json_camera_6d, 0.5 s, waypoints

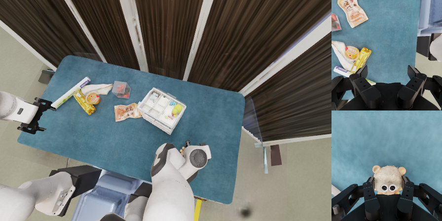R 136 252 865, 4 22 98, 18 96 -22, 51. L -530 39 651, 0 28 96, -28 92 -27, 85. Camera 956, 0 -29 -96
{"right": {"position": [0.136, 0.252, 0.865], "rotation": [0.982, -0.187, 0.004, 0.184, 0.958, -0.222], "gripper": 0.051}, "left": {"position": [-0.530, 0.039, 0.651], "rotation": [0.959, 0.273, -0.077, -0.283, 0.920, -0.271], "gripper": 0.085}}

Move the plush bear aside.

{"right": {"position": [0.134, 0.259, 0.893], "rotation": [0.982, -0.191, 0.001, 0.186, 0.957, -0.221], "gripper": 0.085}, "left": {"position": [-0.530, 0.039, 0.651], "rotation": [0.959, 0.273, -0.077, -0.283, 0.920, -0.271], "gripper": 0.085}}
